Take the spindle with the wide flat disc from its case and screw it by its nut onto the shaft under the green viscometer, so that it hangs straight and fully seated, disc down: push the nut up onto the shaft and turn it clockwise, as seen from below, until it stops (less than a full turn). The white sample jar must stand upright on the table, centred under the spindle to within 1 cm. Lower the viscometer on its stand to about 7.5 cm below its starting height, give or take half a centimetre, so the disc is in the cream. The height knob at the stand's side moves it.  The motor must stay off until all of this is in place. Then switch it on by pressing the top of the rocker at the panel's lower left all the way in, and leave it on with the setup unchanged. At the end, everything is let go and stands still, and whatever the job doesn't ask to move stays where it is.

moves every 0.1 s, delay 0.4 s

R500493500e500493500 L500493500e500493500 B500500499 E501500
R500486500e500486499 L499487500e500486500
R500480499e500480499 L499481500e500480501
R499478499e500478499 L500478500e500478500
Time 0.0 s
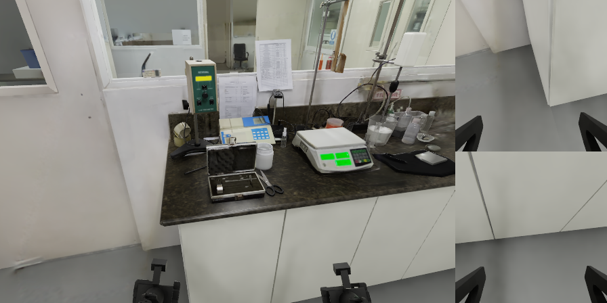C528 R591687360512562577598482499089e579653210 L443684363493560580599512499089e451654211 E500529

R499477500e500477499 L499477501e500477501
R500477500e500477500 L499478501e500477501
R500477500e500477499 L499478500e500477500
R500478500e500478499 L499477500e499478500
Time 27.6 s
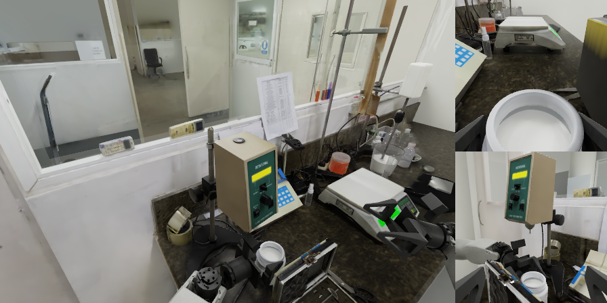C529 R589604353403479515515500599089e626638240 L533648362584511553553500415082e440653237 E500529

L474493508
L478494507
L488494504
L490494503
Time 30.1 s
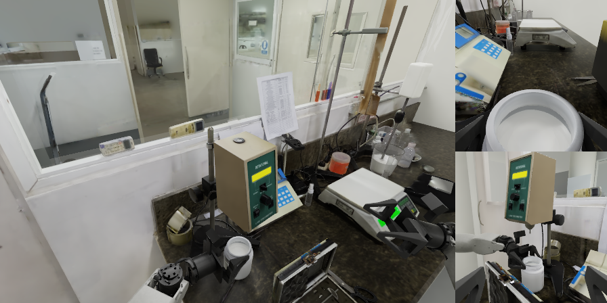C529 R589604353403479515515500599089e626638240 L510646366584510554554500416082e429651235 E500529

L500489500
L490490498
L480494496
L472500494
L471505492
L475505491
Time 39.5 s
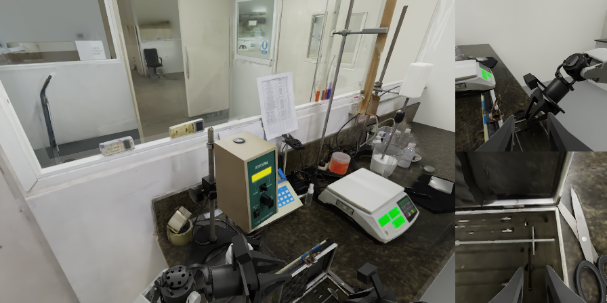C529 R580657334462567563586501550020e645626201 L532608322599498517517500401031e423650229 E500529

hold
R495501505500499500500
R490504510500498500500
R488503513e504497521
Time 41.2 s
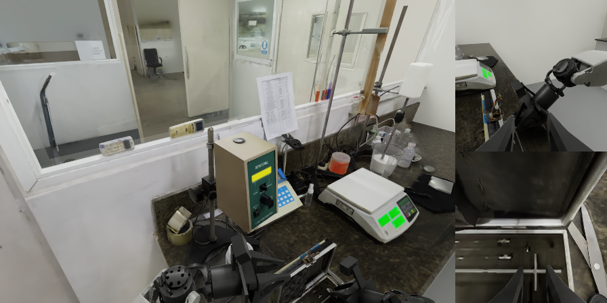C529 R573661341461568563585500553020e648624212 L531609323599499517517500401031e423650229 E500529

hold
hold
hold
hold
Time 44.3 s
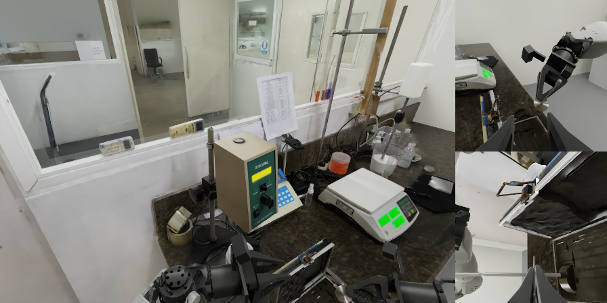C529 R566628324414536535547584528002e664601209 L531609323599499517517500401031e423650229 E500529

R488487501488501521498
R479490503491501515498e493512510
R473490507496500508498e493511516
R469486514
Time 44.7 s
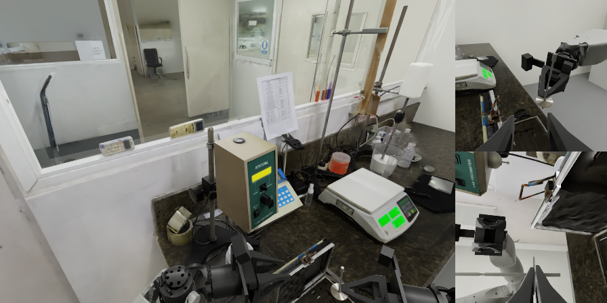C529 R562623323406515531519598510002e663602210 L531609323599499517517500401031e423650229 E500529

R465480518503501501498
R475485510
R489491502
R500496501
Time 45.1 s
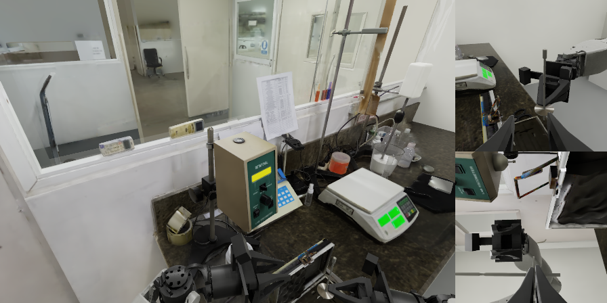C529 R554623323405503530502600497002e660608213 L531609323599499517517500401031e423650229 E500529

R501499501
hold
hold
L512500503500505500495
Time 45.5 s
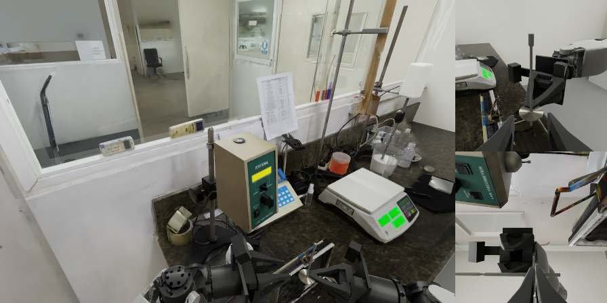C529 R545618326405501530501600500002e656614218 L531609323599499517517500401031e423650229 E500529

L522500505500509500495
L523499508501509500500
L519492508502505499500
L515494505501503499500
L514495502
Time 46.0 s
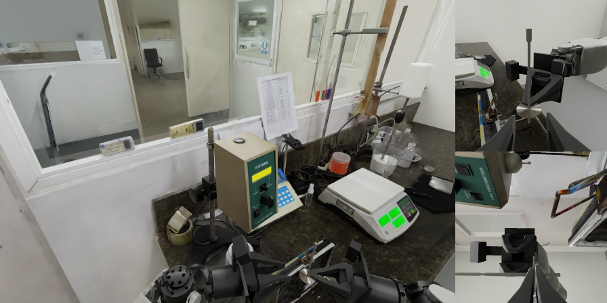C529 R545617326405501530501600500002e656614218 L533611323599500513513499401027e423649230 E500529

L512498500500502500500
L509497500501501500493
L508498501501501500493
L509498501
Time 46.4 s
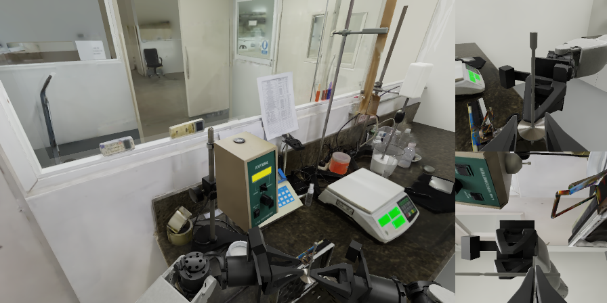C529 R545617326405501530501600500002e656614218 L540610325600500507507500400026e427649238 E500529

L509497501
L509497500
L506497500
L503498500500500499482
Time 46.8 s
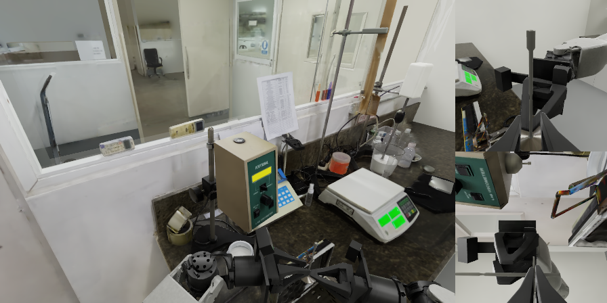C529 R545617326405501530501600500002e656614218 L543610325600500505505500400018e430650240 E500529

L501498501500500499482
L501498501500500499495
L501498500
L501498500
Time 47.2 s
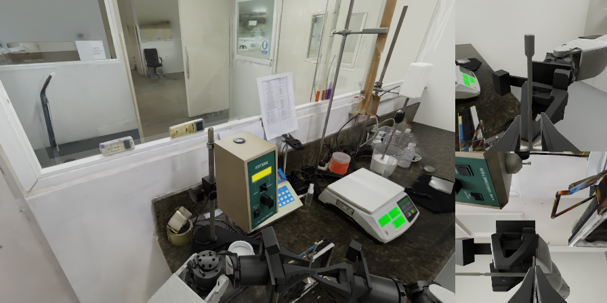C529 R546617326405501530501600500002e656614218 L546610325600500505505500400012e431650241 E500529

L501498500
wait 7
R500499501500500500523
R500499500500500500522
R500499500500500500517
hold
hold
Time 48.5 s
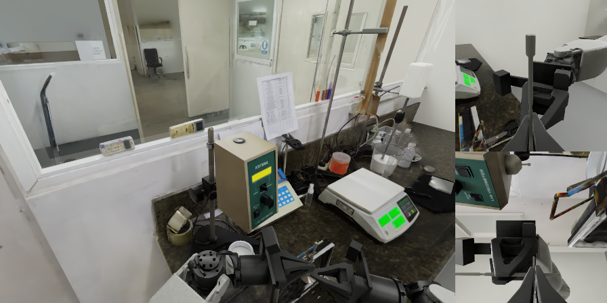C529 R546618327405501531501600500004e656614218 L546610325600500505505500400004e432650241 E500529

hold
hold
hold
hold
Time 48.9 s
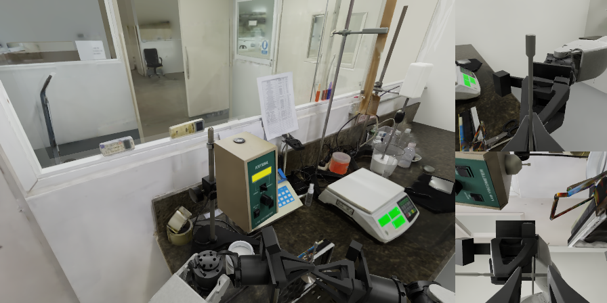C529 R546618327405501531501600500023e656614218 L546610325600499505505500400004e432650241 E500529

R511499496
R522499493
R523501493499503499500 L486499495500500501498
R516503494498505499500 L471498491501500502498
R510502494499506500500 L465498490
R504500494499509501500e503493483 L464505494
R503501496499513500500e499500478 L465507496501500501498
R501500496499511500500 L470507497
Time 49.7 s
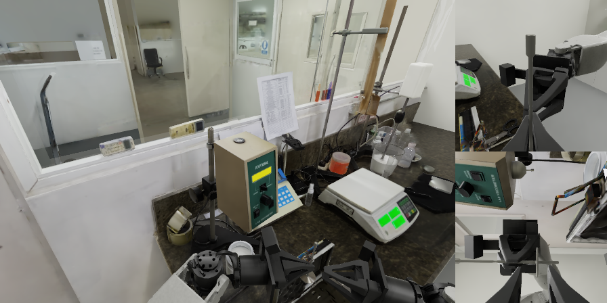C529 R553616326406501534501600501023e660609215 L544609325600500505505501400004e430650240 E500529

R500500496499510500500 L472510504
R500501497499511500500e486517475 L472514511
R501498497499512501500e479525471 L471517515
R500498497499514502500 L470519518
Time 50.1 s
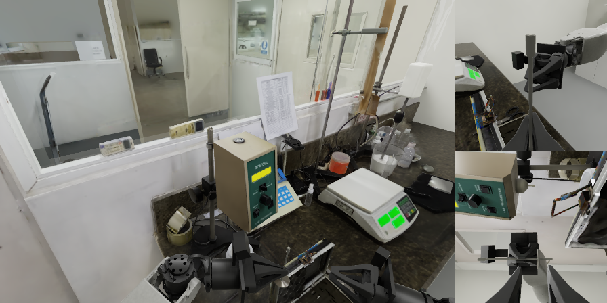C529 R556615326412500547501600501023e661607208 L530611323600501505505503400004e420647235 E500529

R499500495499514502500 L471518518
R500499497499512501500e472527473 L474516517
R501498499500506500500e471528479 L481514524
R500498499500503502500e473526484 L488512531
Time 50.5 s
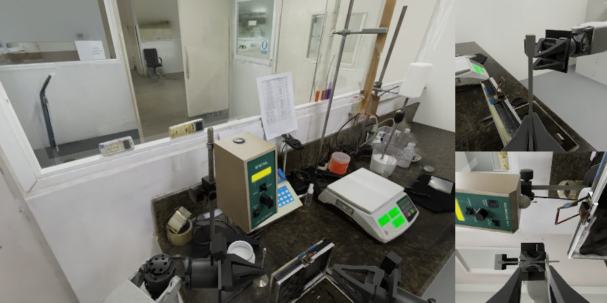C529 R557614326421500561501600501023e657612200 L520615326600501505505504400004e414645233 E500529

L492508532
L495504532
Re485512494 L496507532
Re480517492 L498507530
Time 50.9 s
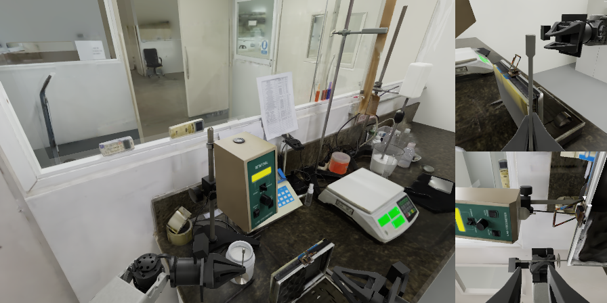C529 R557614325429500570501600500023e649620192 L510624334600502505505502400004e412643234 E500529

L502503528
L507501526
Re484512495 L511502521
Re479516494 L511502518
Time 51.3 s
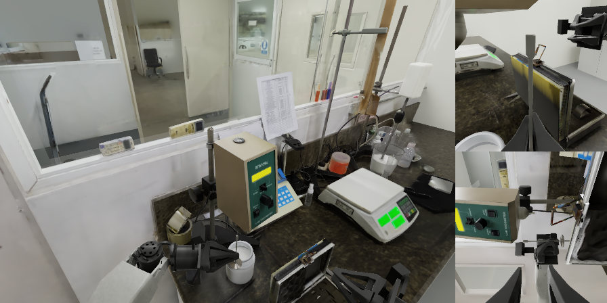C529 R557615325429500571501600500023e645624190 L508628346600502505505502400004e415643243 E500529

L507508513
L505511509
Re484511496 L503508504
R501498501e480514495 L503505504
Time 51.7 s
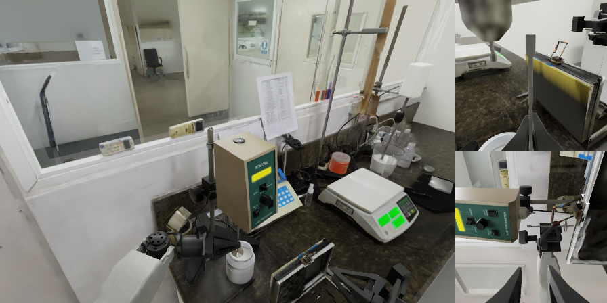C529 R557614325429500571500600500023e640628188 L510629355600501506506502400004e420642250 E500529

R500498501 L504504505
L504504507
L505502506
Re482511496 L504501507
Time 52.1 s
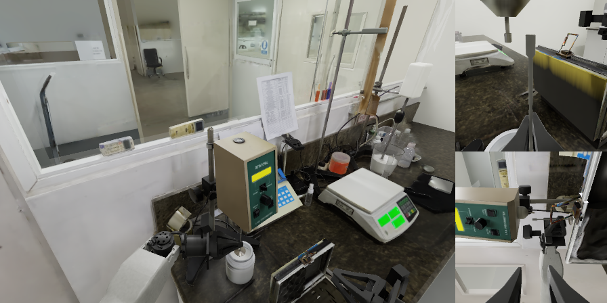C529 R557615325429500571500600500023e636631187 L512634358600501506506502400004e423642253 E500529

Re478513496 L504500509
R499497501 L505500511
L504499510
L503498509
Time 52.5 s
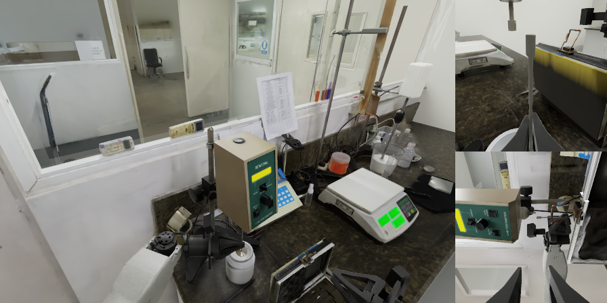C529 R557615324429501570500600499023e632634186 L513635360600501504504503400004e425642254 E500529

L501498508
L501498507
L501498507
L501498508
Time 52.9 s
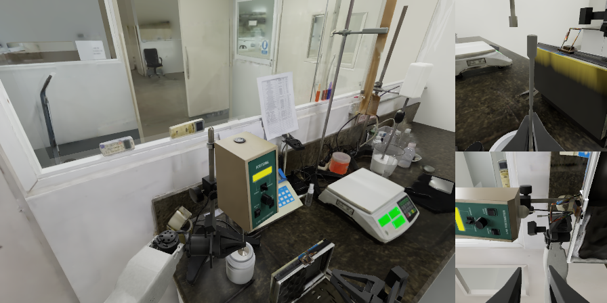C529 R556615324429500571499600499023e628636185 L514636360600501502502503400004e426642256 E500529

L501498508499497501498
L501498507
L500498507e505501501
L501498507e505501501
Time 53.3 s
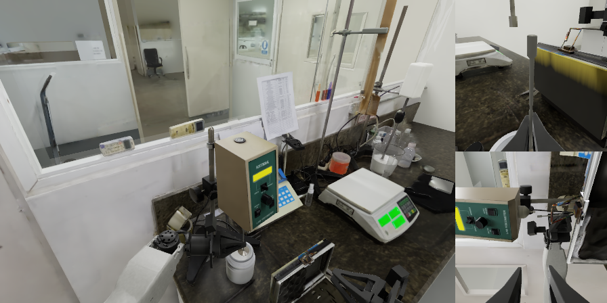C529 R556615324429500570500600499023e628637185 L514636360600501502502503400004e426642256 E500529

L502500506
L502499506
L501499506
L501500503
L500501500
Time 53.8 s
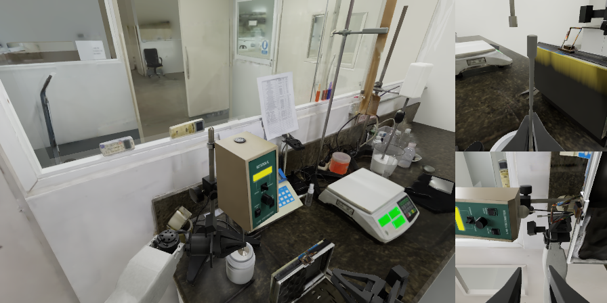C529 R556615324429500570500600499023e628637185 L514636361600501502502504400004e427643256 E500529

L500501500
L500503501
L500504502
L500503505
L500500507
L500500509
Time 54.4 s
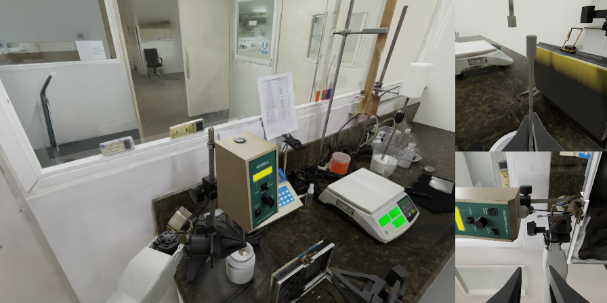C529 R556615324429500570500600499023e628637185 L514636360600501504504503400004e427643255 E500529

L501499509
L502496505
L502497502
L501498501
hold
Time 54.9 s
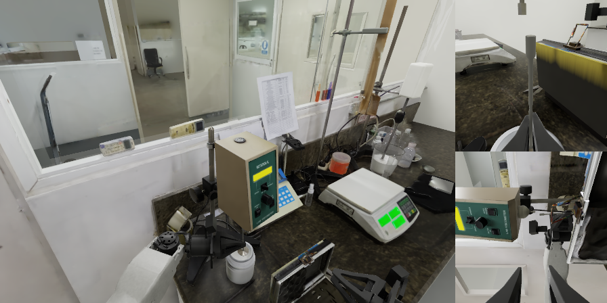C529 R556615324429500570500600499023e628637185 L514637362600502505505503400004e427643256 E500529

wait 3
L500498500500500501498
L500497500500500503498
L499498499500500504498
L499497499500500505498
L498498500500500503498
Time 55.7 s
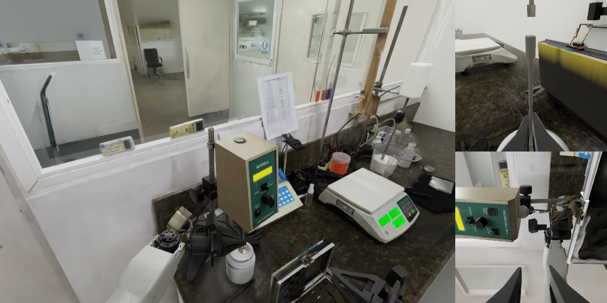C529 R556615324429500570500600499023e628637185 L514637363600502505505503400004e428643257 E500529

L498498501
hold
hold
hold
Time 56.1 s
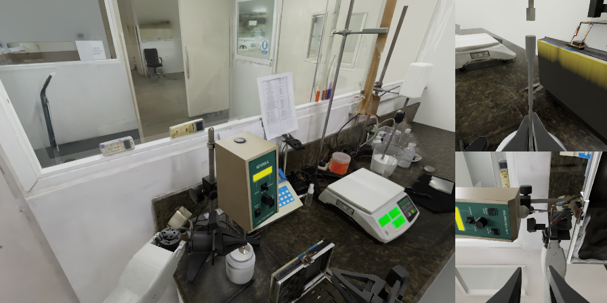C529 R556615324429500570500600499023e628637185 L515637363600506505505502400004e427642257 E500529

L500498500
L499497499
L499495499
L500494499
L500494499
L500493499
L500495500500492500498
L501496500501484499498
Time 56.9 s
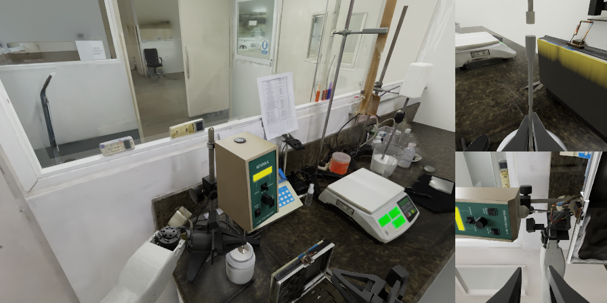C529 R556615324429500570500600499023e628637185 L514636363600508505505502400004e426642257 E500529

L500494501501479498498
L501494499500479497498
L500497498500481499498
L501497498500481498498
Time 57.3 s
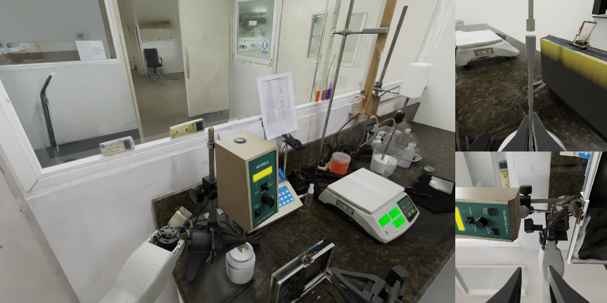C529 R556615324429500570500600499023e628637185 L514636363599509512511503401004e425642255 E500529

L501497498501481498498
L501497498501480498498
L501497498500480498498
L501497498500481498498
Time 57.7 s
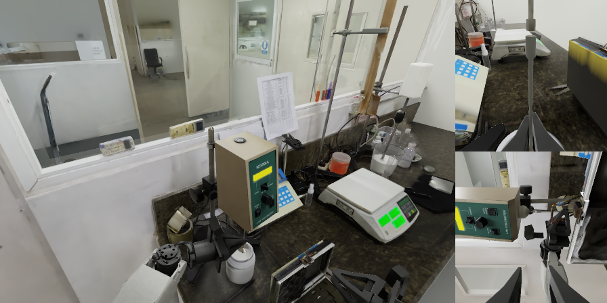C529 R556615325429500570500600499023e628637185 L514636364591508540539503408004e427648241 E500529

L501497498500481498498
L501497498501481499498
L502497498501480498498
L502498498500481498498
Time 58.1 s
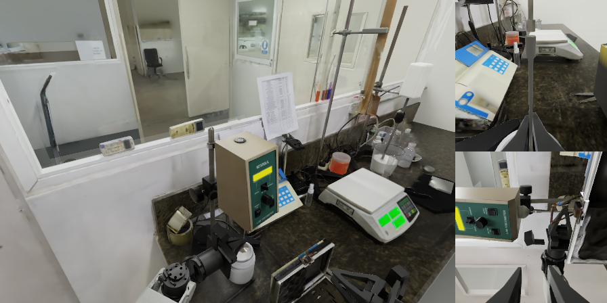C529 R556615325429500570500600499023e628637185 L514635364577507564564503423004e434653230 E500529

L502498498500481498498
L502497498500481499498
L502498498500480498498
L502498497500481498498
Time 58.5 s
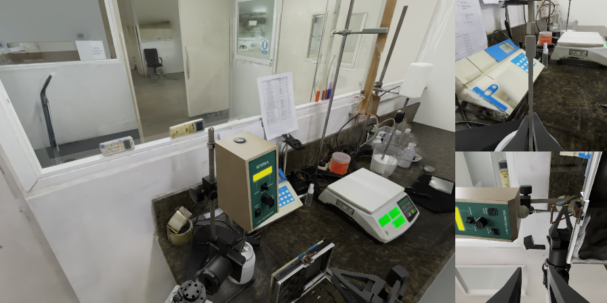C529 R556615325429500570500600499023e628637185 L513635364556506583583504444004e445656221 E500529

L502498498500481498498
L502498498500481498498
L503498499501489498498
L503498499501497499498e506498499
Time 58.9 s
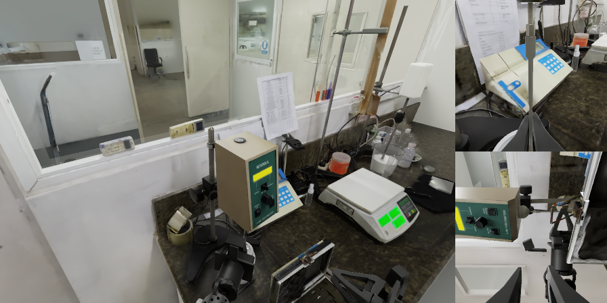C529 R556615325429500570500600499023e628637185 L513635365530505595595503469004e459658214 E500529

L502498499
hold
L501498499
L501498499
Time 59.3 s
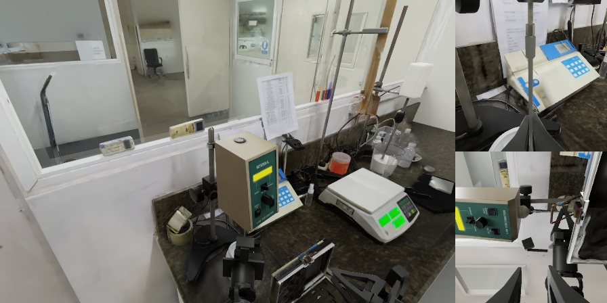C529 R556615325429500570500600499023e628637185 L513635365510505599600501490004e472658211 E500529

hold
L501498500
L501498500
L501498500
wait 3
L500500500
L500502500
L500503501
L500504501e487500505
L500504501e488500505
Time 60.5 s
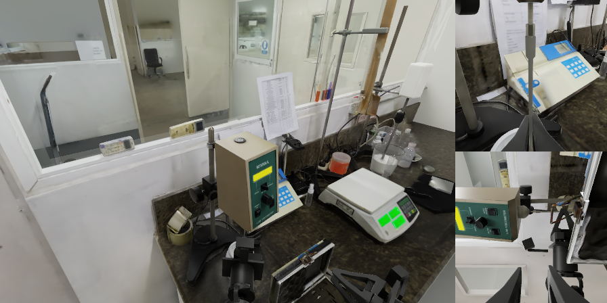C529 R556615325429500570500600499023e628637185 L513635365510504599599502490004e471658211 E500529

L499503501
L498502501
L499502501
L499502501
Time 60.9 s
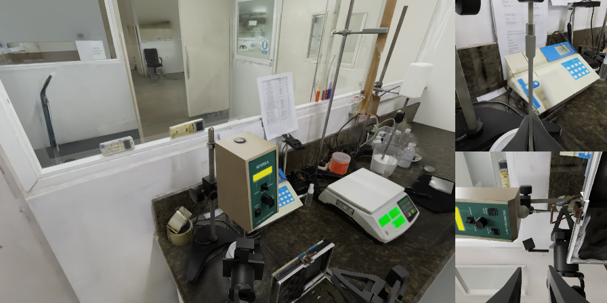C529 R556615325429500570500600499023e628637185 L513635365510503599600501490004e470658211 E500529

L498502501
L498501501
hold
hold
L500502500
L500504500
L500503500
L500502500
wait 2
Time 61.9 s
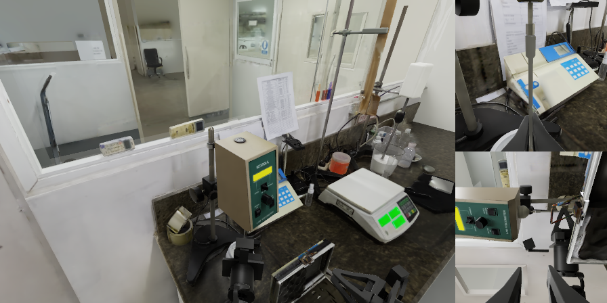C529 R556615325429500570500600499023e628637185 L513635365510503599599502490004e467658212 E500529

L500501501499500500514
L500501501499500500514
L500501500499500500512
hold
hold
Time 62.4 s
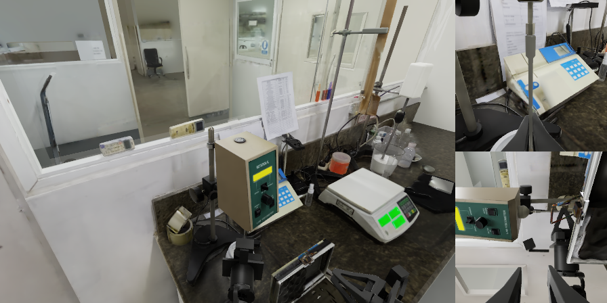C529 R556615325429500570500600499023e628637185 L513635365510502599599502490004e468658212 E500529

hold
hold
L501496500500508500500
L501494499500516500500
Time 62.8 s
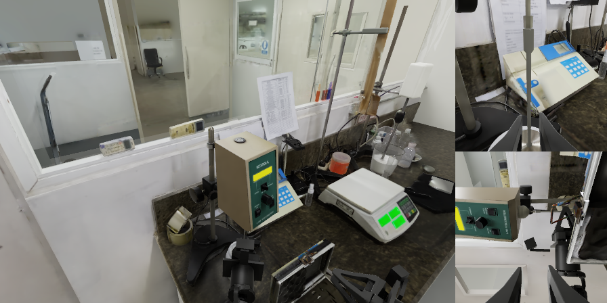C529 R556615325429500570500600499023e628637185 L513636365511503599599502489016e467658212 E500529

L496496500500519501500
L496497501500519502500
L497497501500519502500
L496497501501519502500
L495497501501519502500
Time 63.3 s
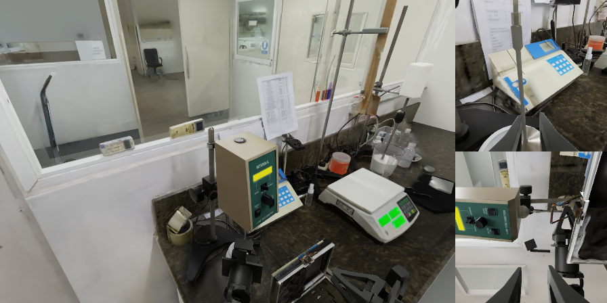C529 R556615325429500570500600499023e628637185 L515636364525504597597501475016e461658213 E500529

L496496502501519501500
L497498502500519501500
L497498502500519501500
L497497503501519501500
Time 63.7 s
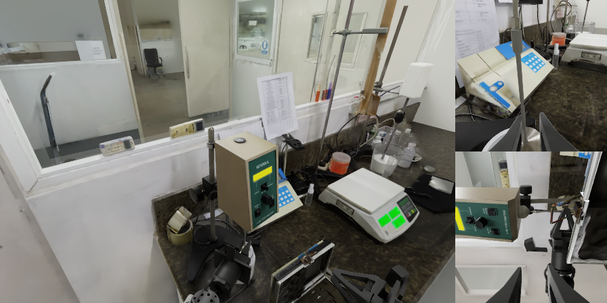C529 R556615325429500570500600499023e628637185 L515636363551505586586502449016e446657219 E500529

L496497503501519501500
L496497504501518501500
L497497503501519501500
L497497503501519501500
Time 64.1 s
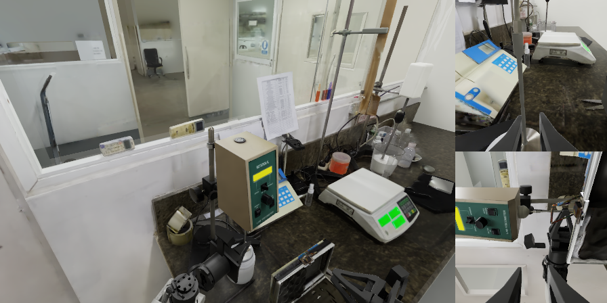C529 R556615325429500570500600499023e628637185 L515635363573506568568502427016e434653228 E500529

L496496504500519501500
L496496505500518501500
L497496505501518501500
L497496505501510501484
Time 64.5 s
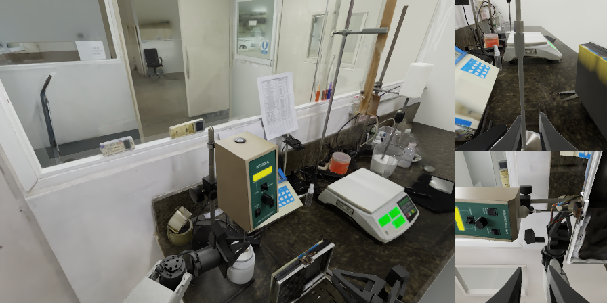C529 R556615325429500570500600499023e628637185 L515636362589506545544502410016e426649239 E500529

L497496506501503500484
L499496502
L499497500
L500497500
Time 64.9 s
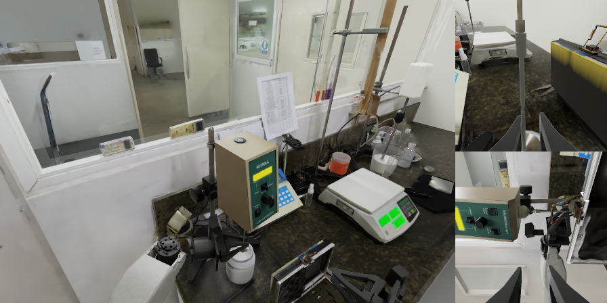C529 R556615324429500570500600499023e628637185 L515636363598507520520502402011e423644250 E500529

L500497500
L500497501501492499498
L499497501501484499498
L498498501500479499498
L498499500500480500498
